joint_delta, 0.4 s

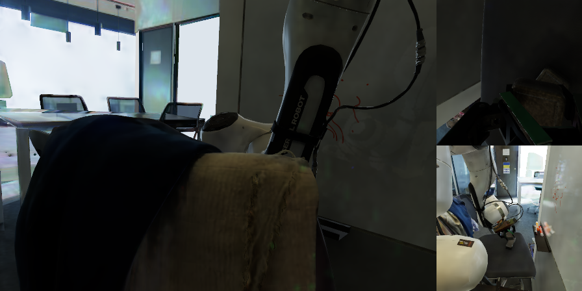R joints 10 22 -17 -133 -48 158 18, 530 -99 86, 13 -38 -92, -33 86 -40, 52. Camera 103 403 439, 71 -68 -15, -69 -73 5

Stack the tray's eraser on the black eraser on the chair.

R526612454531422586607460
